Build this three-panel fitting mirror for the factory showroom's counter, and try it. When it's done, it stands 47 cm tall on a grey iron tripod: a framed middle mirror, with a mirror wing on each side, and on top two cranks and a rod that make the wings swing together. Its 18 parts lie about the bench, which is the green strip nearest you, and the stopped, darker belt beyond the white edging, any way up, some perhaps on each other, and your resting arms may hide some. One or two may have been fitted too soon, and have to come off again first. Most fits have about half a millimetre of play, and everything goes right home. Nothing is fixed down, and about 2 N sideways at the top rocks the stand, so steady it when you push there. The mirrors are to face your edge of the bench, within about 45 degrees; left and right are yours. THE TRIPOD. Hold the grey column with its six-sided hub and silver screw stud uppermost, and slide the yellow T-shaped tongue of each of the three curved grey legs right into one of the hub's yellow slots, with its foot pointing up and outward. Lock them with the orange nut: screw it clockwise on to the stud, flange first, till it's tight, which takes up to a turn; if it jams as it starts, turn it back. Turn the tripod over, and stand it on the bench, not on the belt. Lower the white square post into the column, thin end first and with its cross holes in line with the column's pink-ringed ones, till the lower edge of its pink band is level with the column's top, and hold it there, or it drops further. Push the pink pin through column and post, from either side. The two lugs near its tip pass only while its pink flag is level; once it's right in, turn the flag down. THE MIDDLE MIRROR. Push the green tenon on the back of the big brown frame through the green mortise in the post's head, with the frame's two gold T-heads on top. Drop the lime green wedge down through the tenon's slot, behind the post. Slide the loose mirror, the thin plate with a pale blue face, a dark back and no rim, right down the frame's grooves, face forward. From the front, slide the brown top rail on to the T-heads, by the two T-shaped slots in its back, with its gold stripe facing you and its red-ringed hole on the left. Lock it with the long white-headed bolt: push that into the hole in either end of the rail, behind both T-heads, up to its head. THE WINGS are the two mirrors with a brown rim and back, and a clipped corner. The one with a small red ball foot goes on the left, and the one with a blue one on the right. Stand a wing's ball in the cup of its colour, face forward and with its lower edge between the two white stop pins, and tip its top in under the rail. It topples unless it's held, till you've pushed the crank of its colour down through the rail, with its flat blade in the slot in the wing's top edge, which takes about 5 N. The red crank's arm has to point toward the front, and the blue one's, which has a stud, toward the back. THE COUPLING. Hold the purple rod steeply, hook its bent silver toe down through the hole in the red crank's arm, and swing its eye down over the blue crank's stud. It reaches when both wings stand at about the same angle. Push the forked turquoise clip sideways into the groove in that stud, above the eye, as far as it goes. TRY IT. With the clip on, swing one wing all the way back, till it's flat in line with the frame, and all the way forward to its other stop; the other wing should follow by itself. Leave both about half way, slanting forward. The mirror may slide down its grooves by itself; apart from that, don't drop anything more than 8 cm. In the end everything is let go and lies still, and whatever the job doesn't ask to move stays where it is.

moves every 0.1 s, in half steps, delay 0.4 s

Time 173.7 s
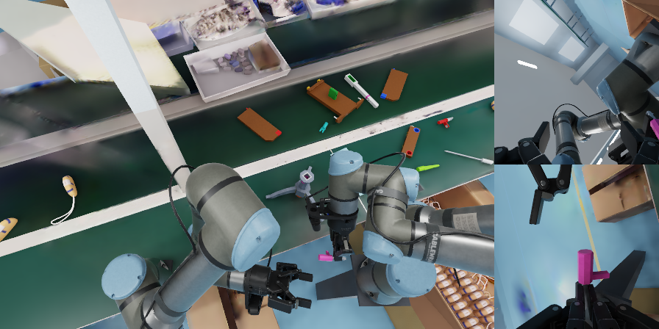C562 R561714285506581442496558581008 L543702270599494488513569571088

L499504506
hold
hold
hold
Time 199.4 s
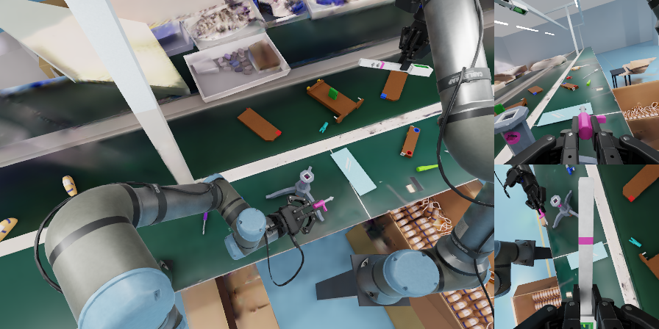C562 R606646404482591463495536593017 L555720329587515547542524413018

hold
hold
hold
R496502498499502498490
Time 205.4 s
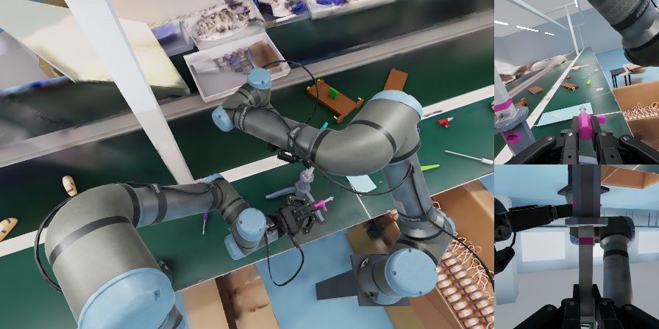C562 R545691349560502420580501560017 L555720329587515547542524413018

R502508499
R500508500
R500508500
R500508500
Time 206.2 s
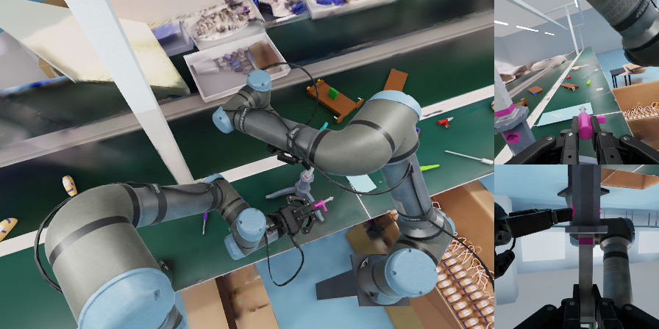C562 R545693349560502420580501560017 L555720329587515547542524413018

hold
hold
L476500500498496494490
L424496498490486480490
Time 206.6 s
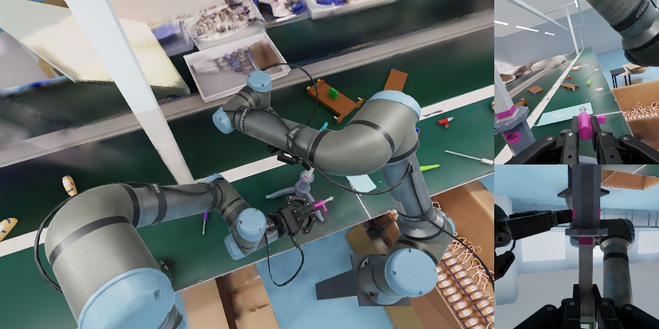C562 R545693349560502420580501560017 L555720329587515547542524413018

L377492491485478469490
L383490489485480469490
L435494493493490483490
L482496499498498494490
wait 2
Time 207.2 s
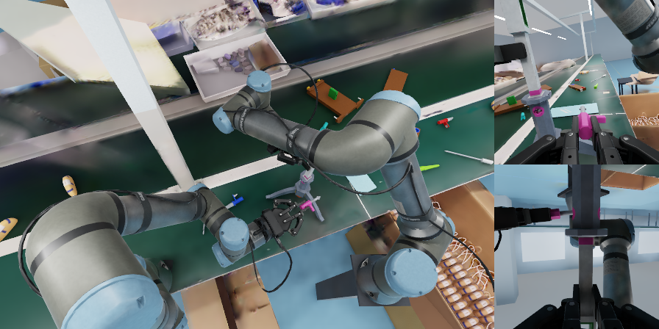C562 R545693349560502420580501560017 L538719328584507554554511416018

hold
hold
L484496522498496494490
L451488558495490484490
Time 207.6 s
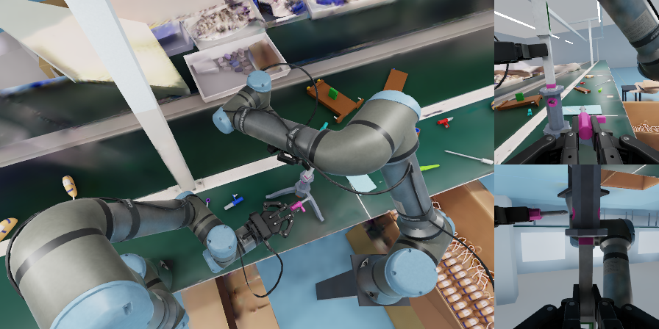C562 R545693349560502420580501560017 L536719327583505555555509417018

L434486573493488480490
L455490547496492488490
L485496513
hold
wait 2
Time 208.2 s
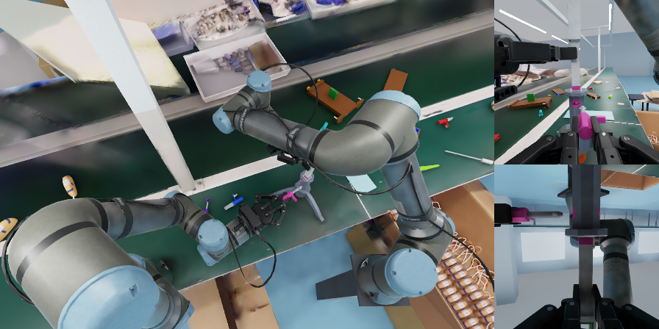C562 R545693349560502420580501560017 L527717337580499560560502420018

hold
L501502502
R500506500 L502502503
R500506500 L510502510
R500504500 L519498516
L523498518
L522500516
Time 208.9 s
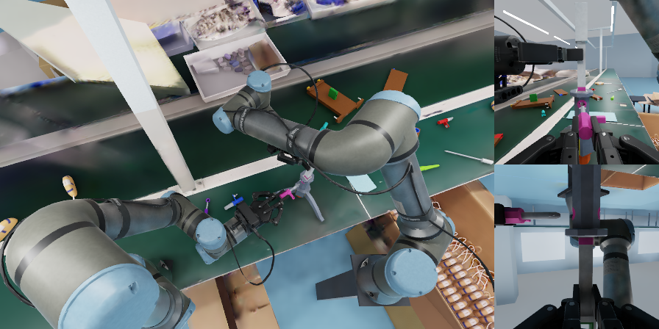C562 R545693349560502420580501560017 L527717337580500560560502420018

L518500514
L517500513
L514500509
L513500511
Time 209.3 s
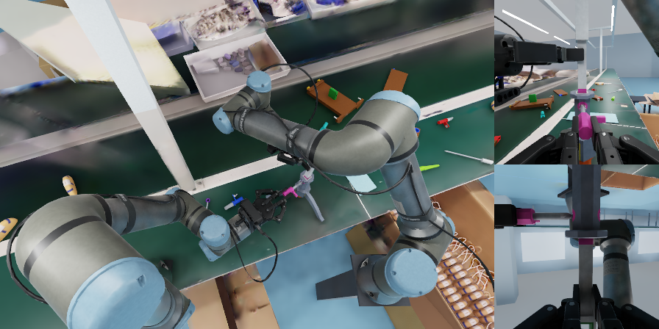C562 R545694349560502420580501560017 L531717340580499560560502420018

L511500509
L511500509
L510500507
L510500507
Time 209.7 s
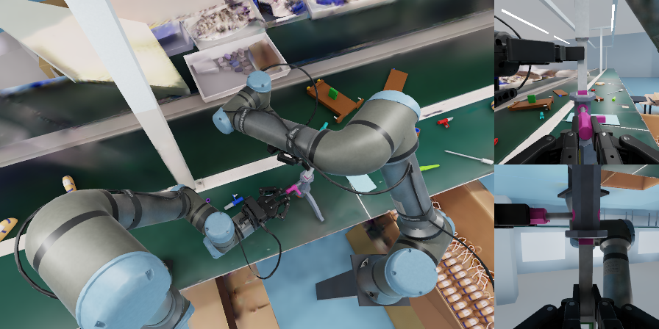C562 R545694349560502420580501560017 L533717342580499560560502420018

L509500506
L509500506
L508500507
L506500505
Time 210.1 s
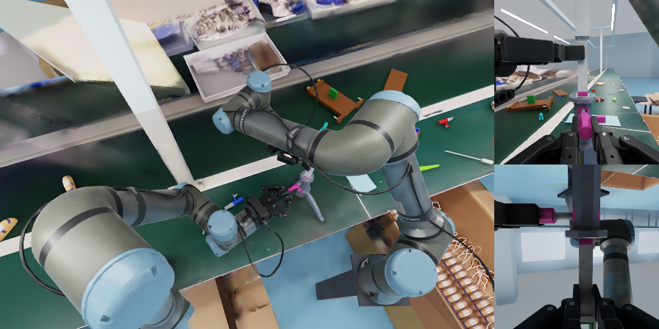C562 R545694349560502420580501560017 L535717343580499560560502420018

L506500505
L505500504
L506500505
L505500504
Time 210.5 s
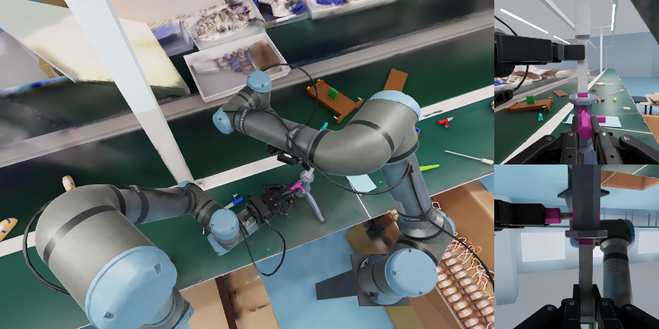C562 R545694349560502420580501560017 L536717344580499560560502420018

L506500505
L505500504
L506500505
L505500504
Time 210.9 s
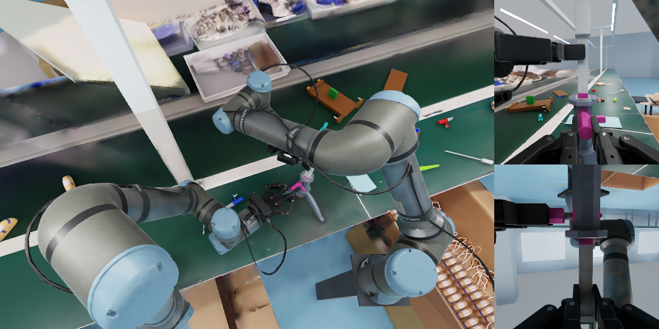C562 R545694349560502420580501560017 L537717344580499560560502420018

L505500504
L505500504
L505500504
L504500502
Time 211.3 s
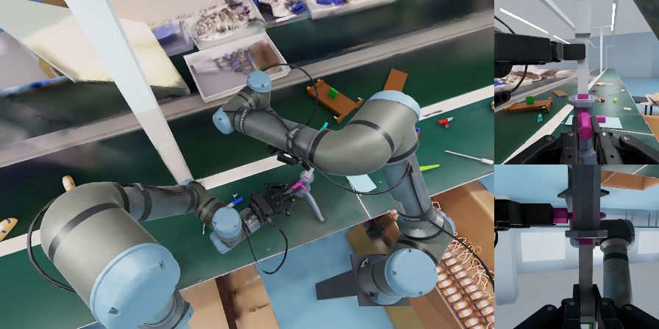C562 R545694349560502420580501560017 L538717345580499560560502420018

hold
hold
hold
L501500502511502509490
